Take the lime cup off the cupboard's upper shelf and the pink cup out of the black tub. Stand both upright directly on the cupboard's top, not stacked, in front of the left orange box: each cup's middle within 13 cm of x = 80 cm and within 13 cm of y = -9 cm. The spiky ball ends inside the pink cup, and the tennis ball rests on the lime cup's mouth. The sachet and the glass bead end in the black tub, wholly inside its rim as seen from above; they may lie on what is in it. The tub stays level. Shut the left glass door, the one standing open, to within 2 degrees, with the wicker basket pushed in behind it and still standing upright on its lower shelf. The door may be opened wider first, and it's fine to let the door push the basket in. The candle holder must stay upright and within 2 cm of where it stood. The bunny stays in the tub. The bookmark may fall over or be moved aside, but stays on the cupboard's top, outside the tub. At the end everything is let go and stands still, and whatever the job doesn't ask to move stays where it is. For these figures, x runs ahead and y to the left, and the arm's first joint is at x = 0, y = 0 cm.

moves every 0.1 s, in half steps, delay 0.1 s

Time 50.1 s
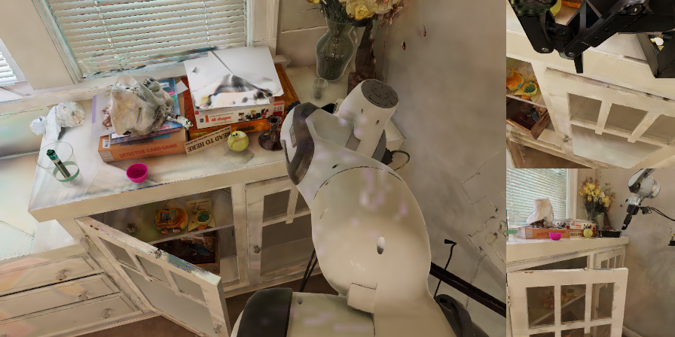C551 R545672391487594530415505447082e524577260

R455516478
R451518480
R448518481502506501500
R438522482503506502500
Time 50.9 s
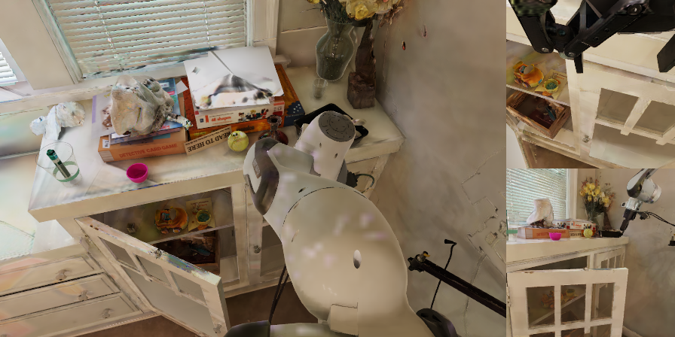C551 R526682381485594530417504445082e521574254

R450512494503506502500
R448514493503506502500
R444516493503508502500
R436520490503508502500
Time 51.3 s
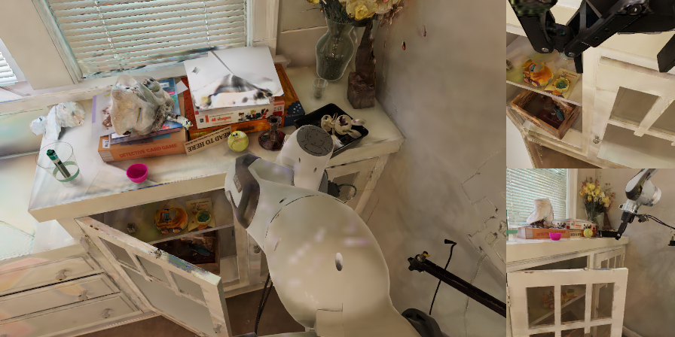C551 R516687377484594530417504444082e519573253

R449514496503508502500
R446514496503506502500
R445516495505506503500
R437520493504506505500
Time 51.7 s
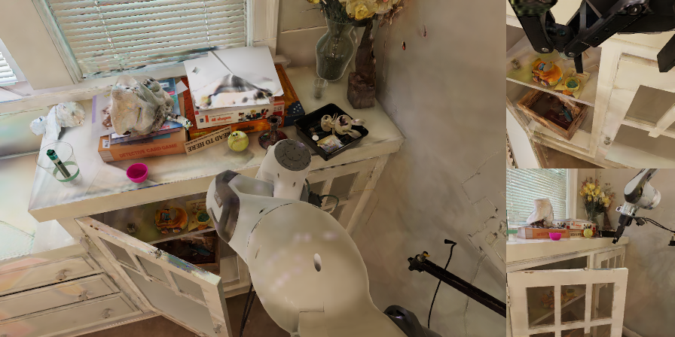C551 R506692373484594531417504444082e517573252

R450514498502506504500
R447516499502506504500
R442520500503506502500
R432526497505508503500
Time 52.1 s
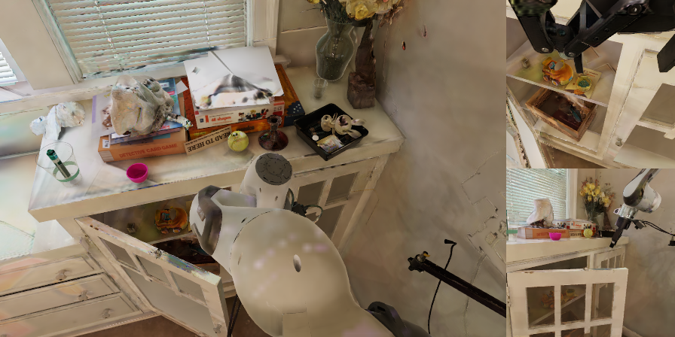C551 R495697368482593531418503443082e514573252

R444520504503508502500
R447530504502506504500
R449540505502506504500
R444548504502506504500
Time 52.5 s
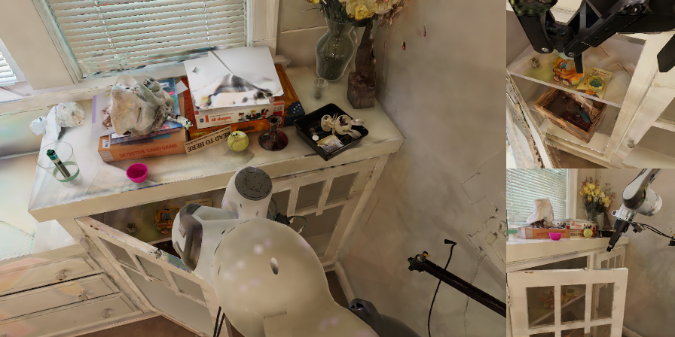C551 R487700364481593531418503443082e512573252

R443560501503508502500
R444568500503508502500
R452566502503508502500
R457568498501508503500
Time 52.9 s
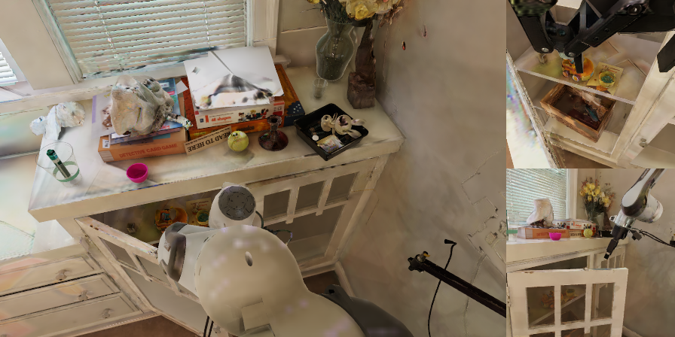C551 R479709359481593532418503443082e509575255

R459568494501508503500
R464560498502508504500
R462546482502508504500
R462532466502506504500
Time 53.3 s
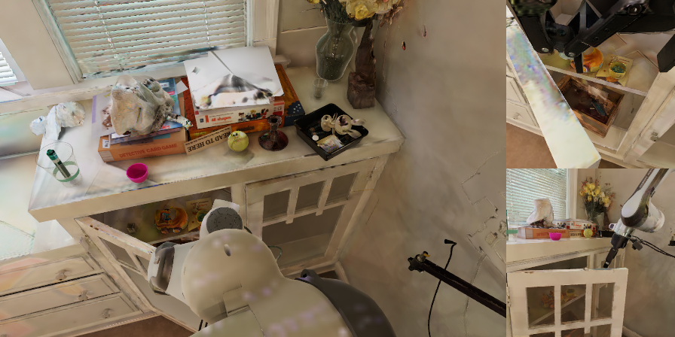C551 R473718353481593531418503443082e506578259

R473516479502506504500
R473506468501506503500
R470500452501506503500
R473494463501506503500
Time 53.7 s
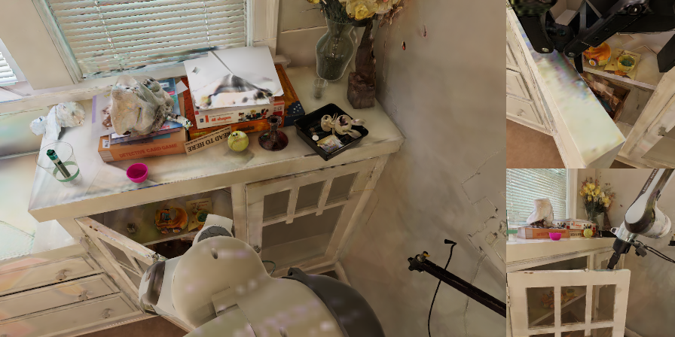C551 R470722346482593532418503443082e504578259

R468494448500506504500
R466494440500506504500
R473494456500508504500
R468494448500506504500
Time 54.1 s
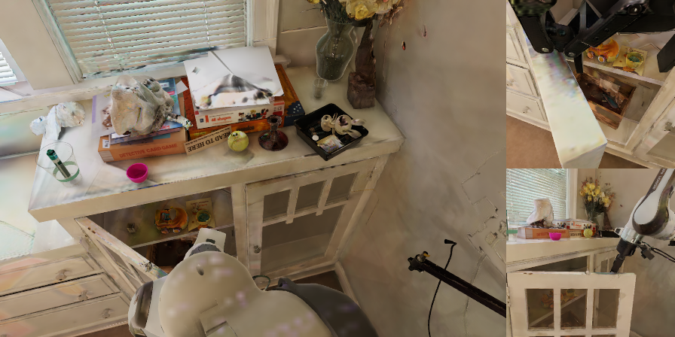C551 R466722336482593532418504443082e503576256

R461492444500506504500
R465492461500508504500
R457492454500508504500
R453492449500506504500
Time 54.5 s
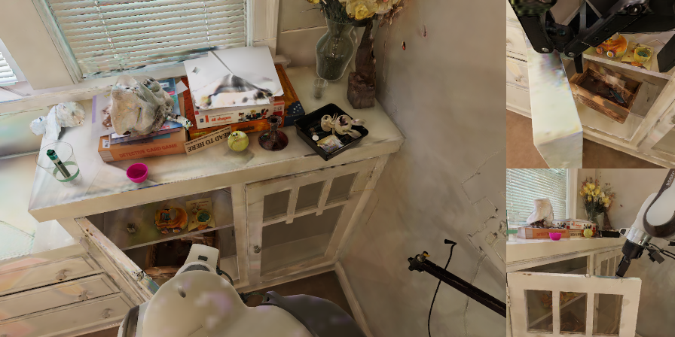C551 R463722326482593532418503443082e502575252

R459492464501506503500
R459492467501506503500
R461492472500508504500
R459490478500508504500
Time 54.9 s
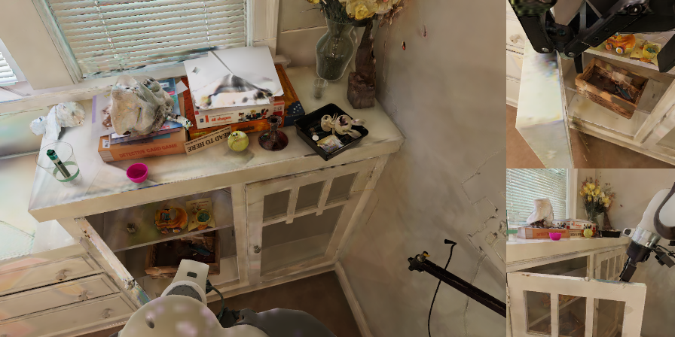C551 R458722316482593532418504443082e498574247

R462490485500508504500
R467490497501506505500
R468490500501506505500
R472492504501506505500
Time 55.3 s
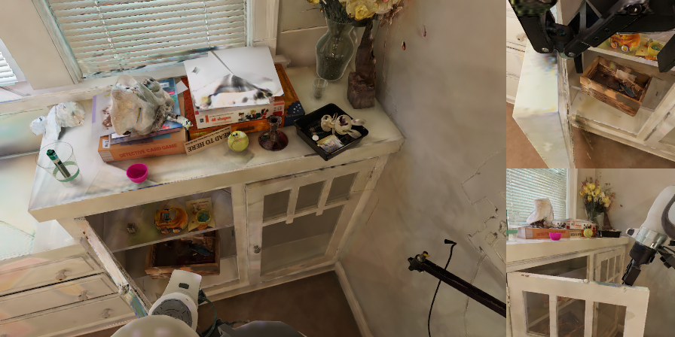C551 R455722312482593532418504443082e496573244

R467490504501506505500
R467492501500506504500
R465492500500506504500
R465492500500504504500
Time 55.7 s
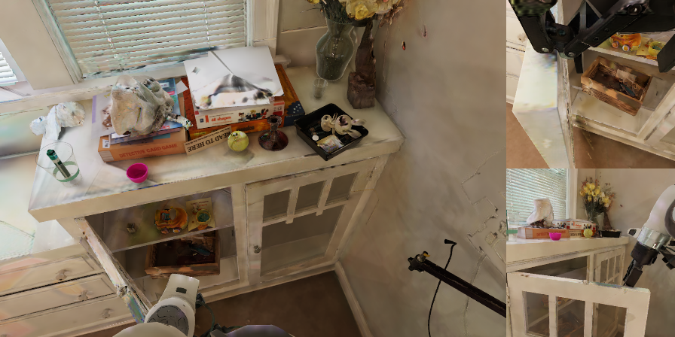C551 R454722310483593533417504444082e496573243

R468492507
R474492513
R478492517500504504500
R479492520500504504500
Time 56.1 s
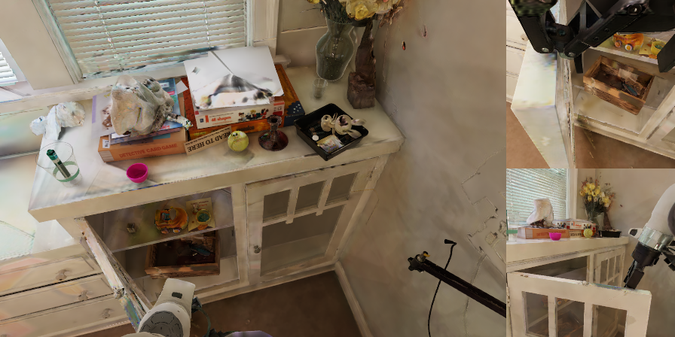C551 R453722308483593533417504444082e494573241

R479492520500504504500
R479492520500504504500
R477492519500504504500
R479494516
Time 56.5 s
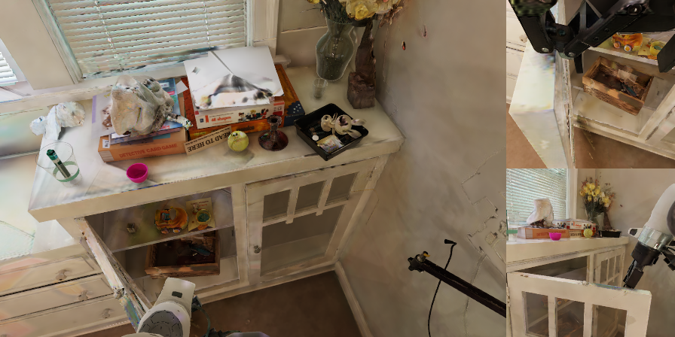C551 R452722308482593533417504445082e494573241

R485498510
R492502505
R499506502
R503506499
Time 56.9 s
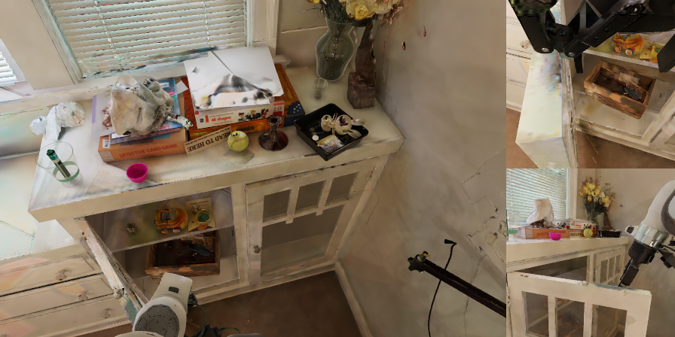C551 R450720310481592533416502446082e494573241

R503506499
R503506499
R503506499
R503504499
hold
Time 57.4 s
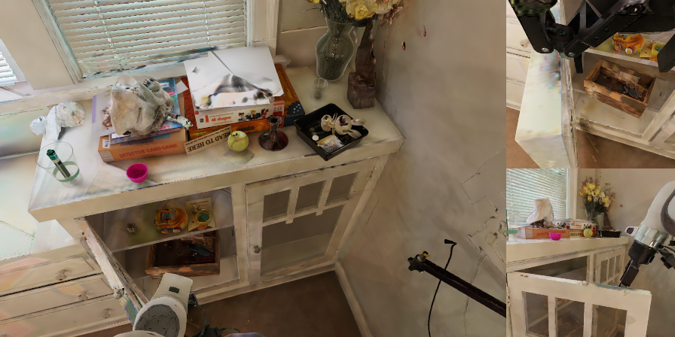C551 R450721310481593533416502446082e494573241

hold
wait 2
R509506524503502502491
R519512546505504503491
R531520569509508505493
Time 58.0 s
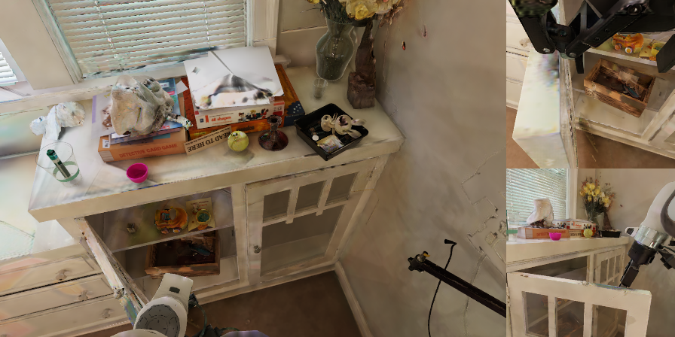C551 R450721311481593533416502446077e494574243

R539528583508512507500
R538532585508514507500
R529534584508514510500
R522532585508512510500
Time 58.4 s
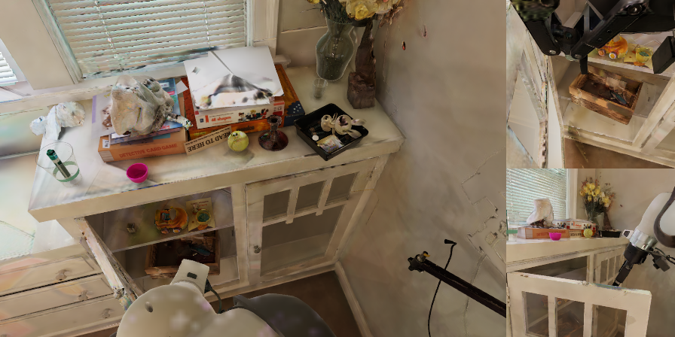C551 R458724323482591538413503450073e497577253

R517532585508512510500
R508524561507508509500
R505526563507508511500
R502528568507508511500
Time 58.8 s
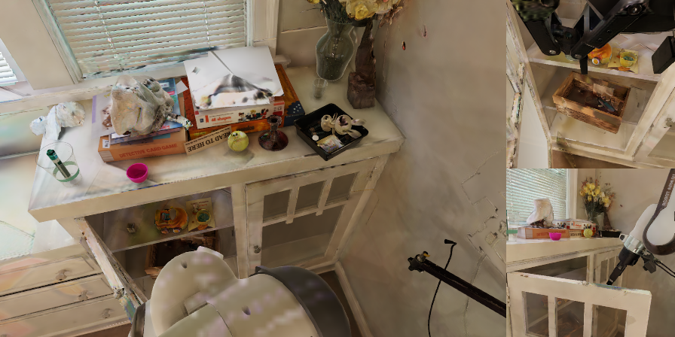C551 R463728335482589542411504455073e499582263

R507532578509510512500
R503526562507508509500
R498530566508508510500
R495532571510506511500
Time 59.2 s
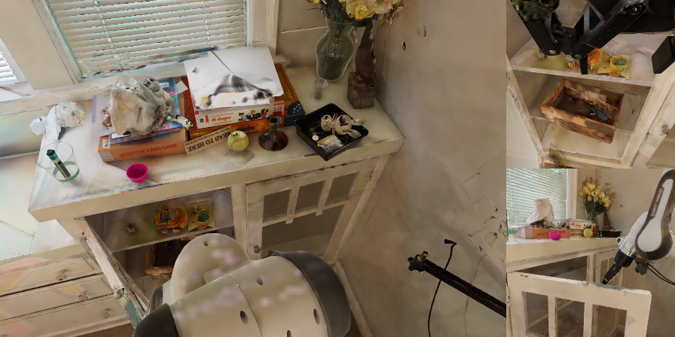C551 R467732345482587546409503459073e501588271

R497534584510506511500
R498530566508506510500
R495534571508506510500
R490536576510506511500
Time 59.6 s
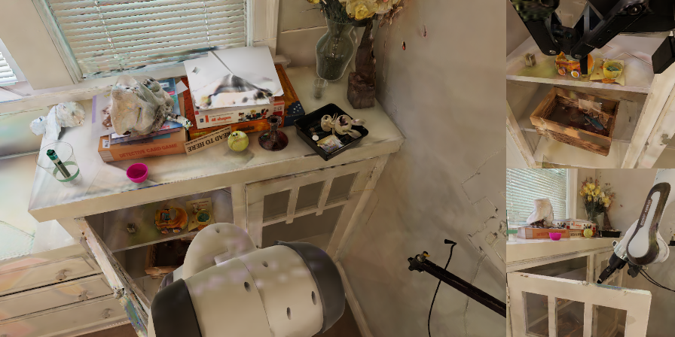C551 R468736355482585550407502462073e502595278

R489540586513506510500
R490532568509506508500
R488538572509504508500
R480540577511504509500
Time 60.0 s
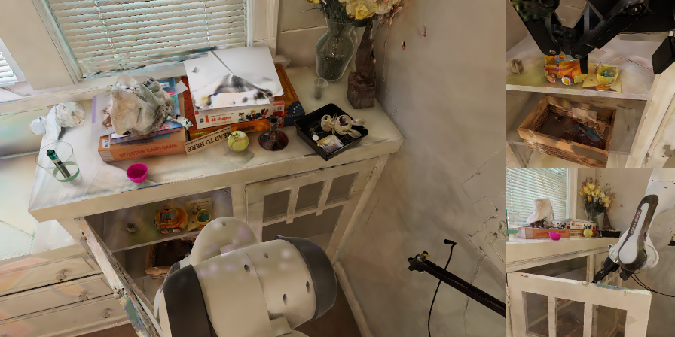C551 R468741365482582554406502465073e502603284

R479542587513504510500
R483534569511504509500
R481538572511504509500e486572531
R477540575513504510500
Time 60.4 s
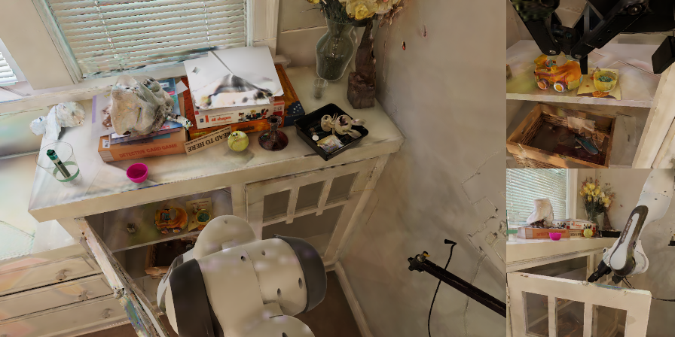C551 R466747375481580557406502467073e501612289

R474544584514504508500
R475536566512502507500
R473536565512502507500
R475532562511502509500
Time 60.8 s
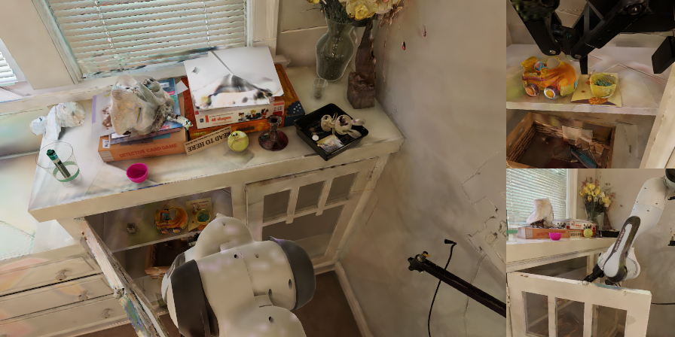C551 R464752384481577561405501468073e499621293

R476528560511502509500
R479526555510502506500
R482522547509502505500
R484516535506500506500
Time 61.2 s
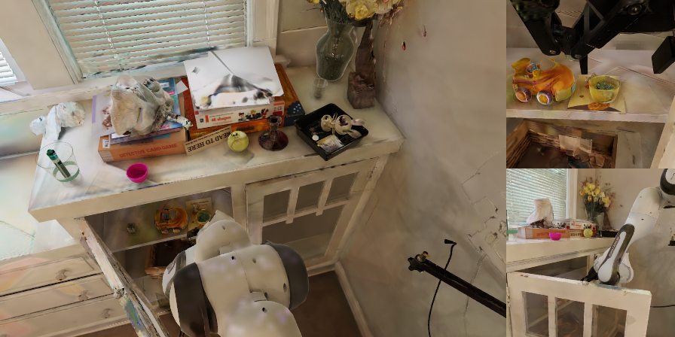C551 R462757392480574564405501469073e498629295

R485514529506500506500
R488510525504500505500
R489510523504502505500
R487510522504500505500
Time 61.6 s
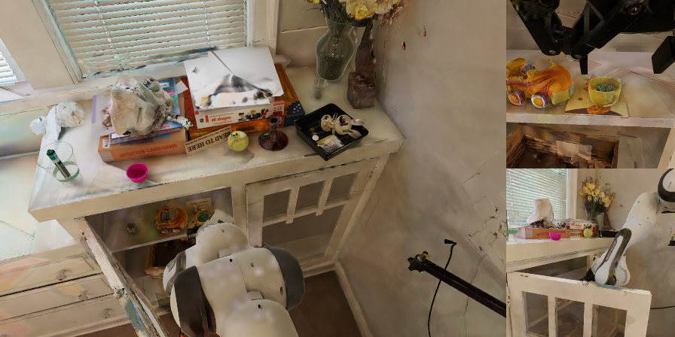C551 R461759396480572566405501470073e497634296

R488510521503500506500
R488512521
R491508516e491518499
R492506509e491512499
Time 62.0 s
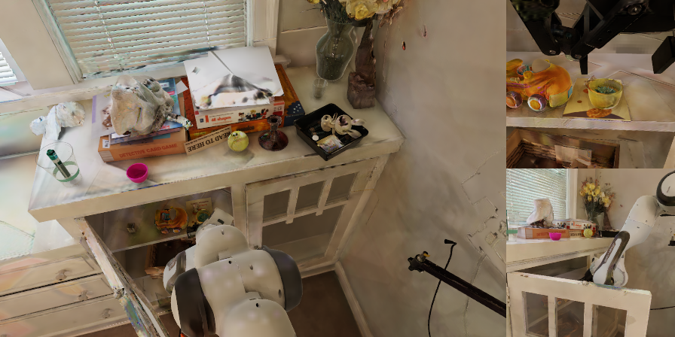C551 R460760399479571568405501470073e497637296

R492504505
R493504500
R491502499
R493502500
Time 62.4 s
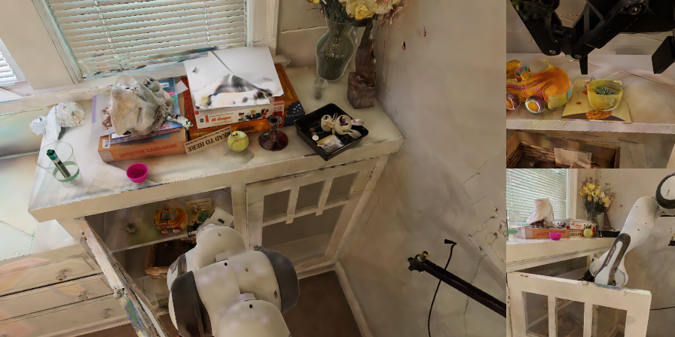C551 R460760399479570568405501470073e495638296

R496504500
hold
hold
hold
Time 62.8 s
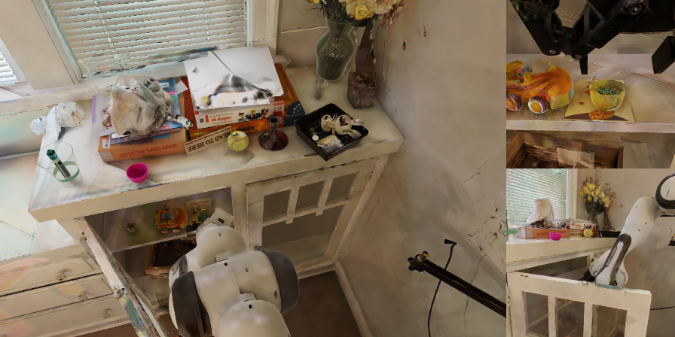C551 R460760400478570568405499470073e496639296

hold
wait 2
R492514514506500501500
R485530529512500503500
R477546542519502504500
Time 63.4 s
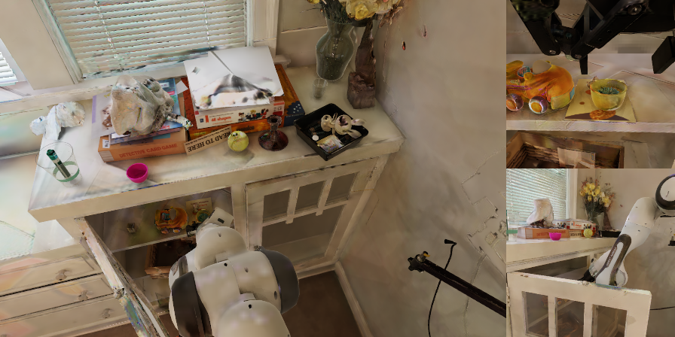C551 R459762400478570568405499470073e495642296

R475554550522502506500
R480544546522502506500
R485536545520502505500
R491526543518502506500
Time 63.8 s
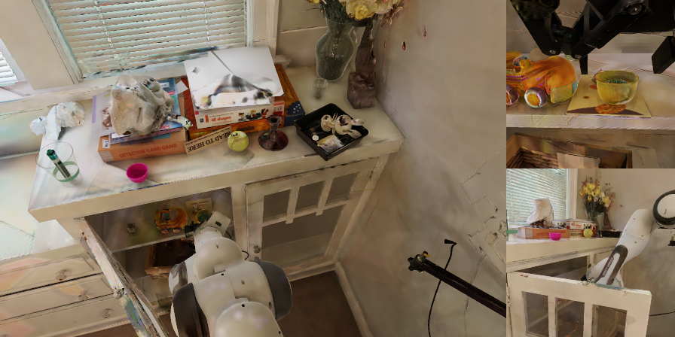C551 R456769405476566572405499469073e494652295

R495512536514502504500
R496508535512502503500
R495508532508502502500
R495508527506502501500
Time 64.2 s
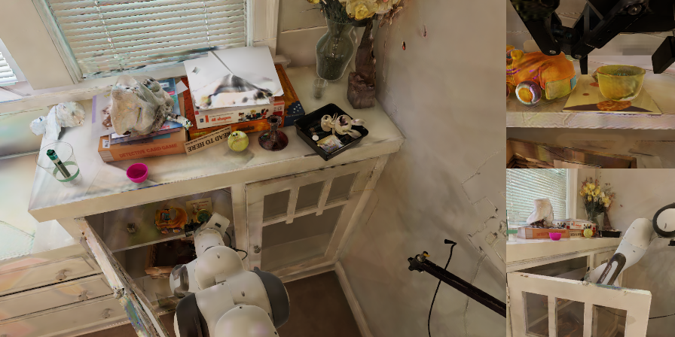C551 R454772409476562575405499470073e494662294

R498508522
R499510521
R502512520
R501512522
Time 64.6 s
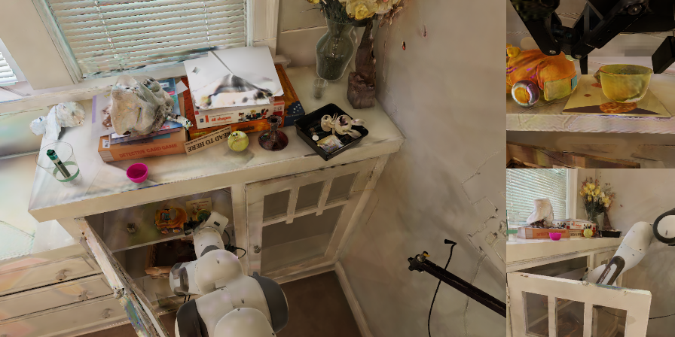C551 R453773412475561575405500469073e493667293

R504512521
R504508516
R507504511
R509502508
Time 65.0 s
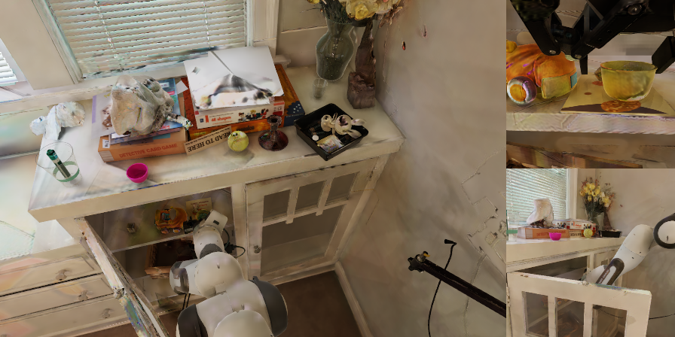C551 R452774413475561575405500469073e493670292

R510502506
R509502505
R510502503
R508502502502502501460
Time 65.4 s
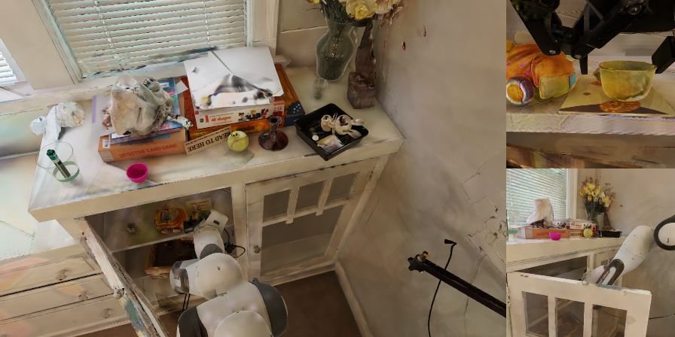C551 R452775414475560576405500469073e493671291

R504500500500502500460
R503500499500500500460
R502498501500500500460
R500498500500500500460
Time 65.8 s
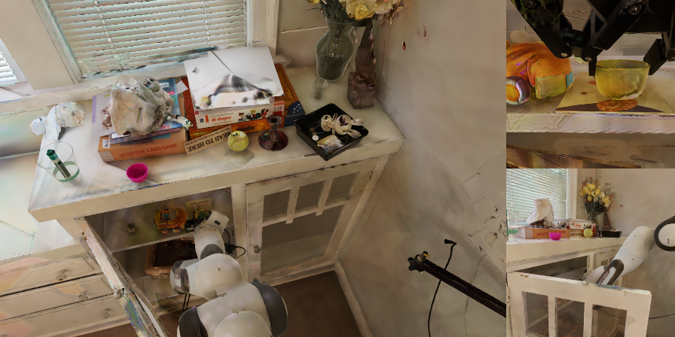C551 R453775414476560576404499470057e493672291

R500498500500500500460
R500498500500500500460
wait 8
R502478492497500498490
R505458484492500498490
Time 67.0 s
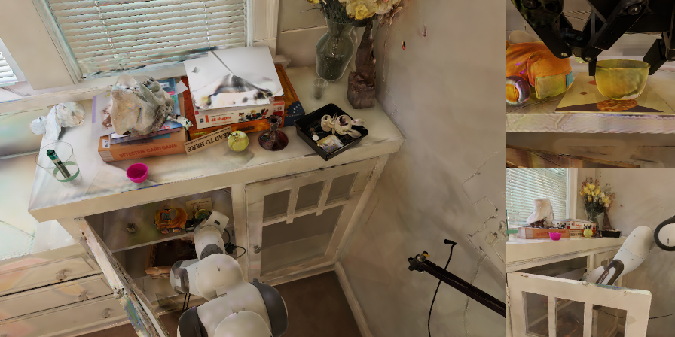C551 R453775414476560576404499470057e493671292

R511438458489500496490
R518426434484500495490
R525428410482500494490
R532436391482498494490
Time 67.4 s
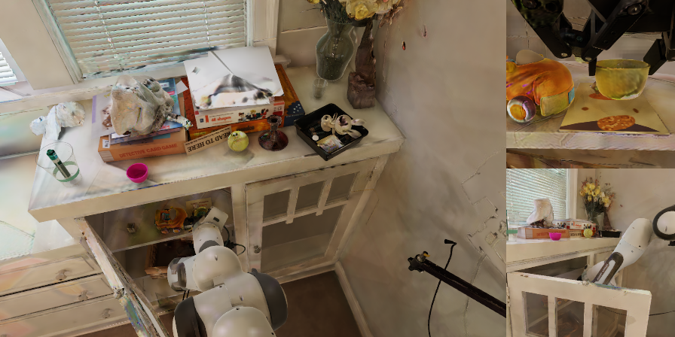C551 R453767411477562575404499471057e493658294

R536442380482498494490
R533458396484500495490
R535456398484500495490
R535450398486500496490
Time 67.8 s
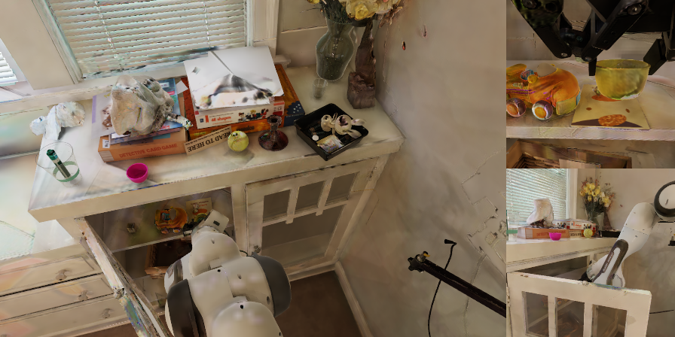C551 R456761401477566572405500470057e493643295

R535444393487500495490
R529450411489500496490
R526426404488494493490
R523402395489490491490
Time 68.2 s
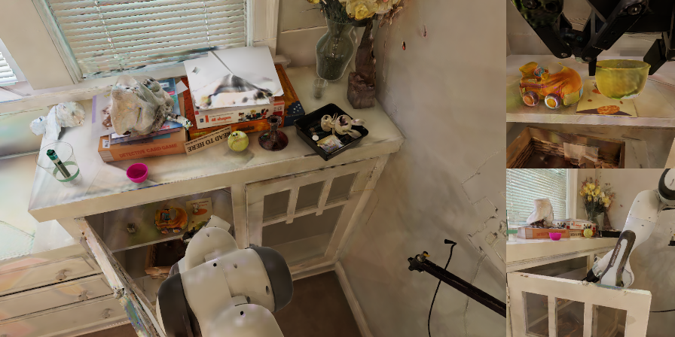C551 R458756390479570568405501469057e492630293

R514370401489480484490
R505348408489474480490
R495334425490466473490
R487330439490460469490
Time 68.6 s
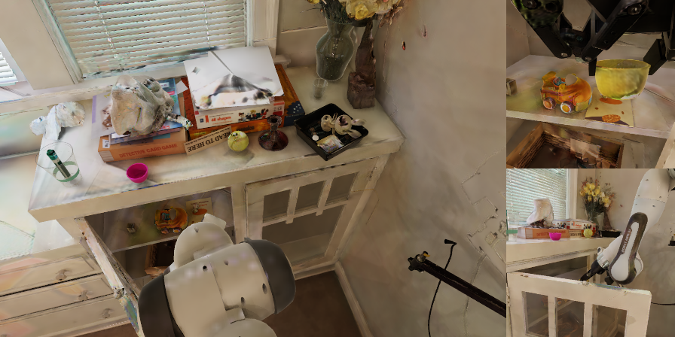C551 R457740380477573564409508459057e491612286

R487332448493458468490
R485334454493458468490
R488340458494458466490
R488342461494456466490
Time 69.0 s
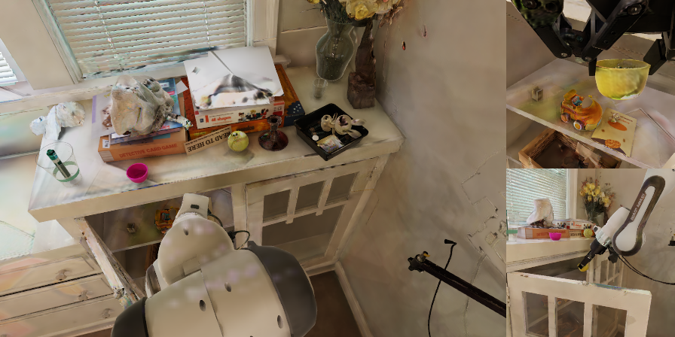C551 R451716377475578558422520441057e494592272

R486344464496456467490
R487344467499458467490
R486356476499456469490
R486368489499456469490
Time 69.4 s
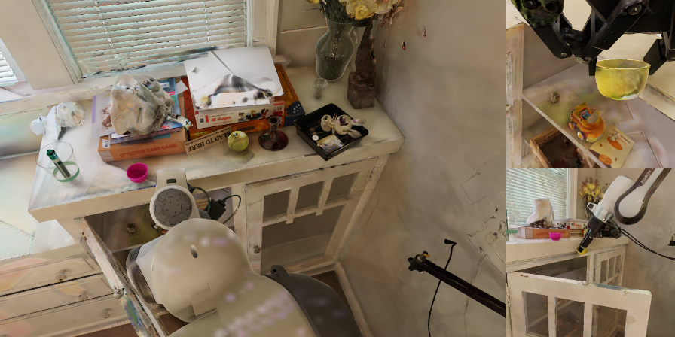C551 R445692373475582551442530424057e501579259

R485388510501456470490
R484404528500456472490
R481426544501456475490
R475440557500454477490
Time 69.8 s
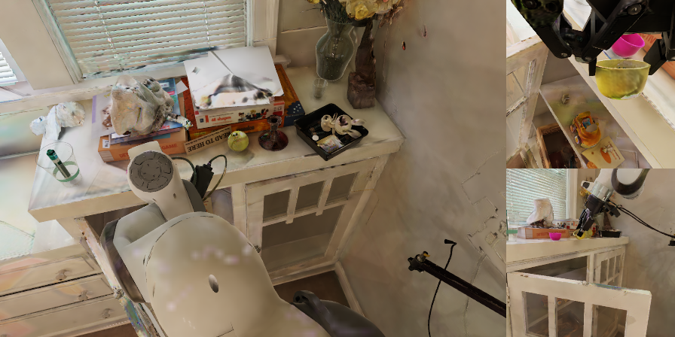C551 R440673374475586545471538412057e506574252

R474456571501454479490
R470468582500454481490
R470484594500454481490
R469494600498454483490
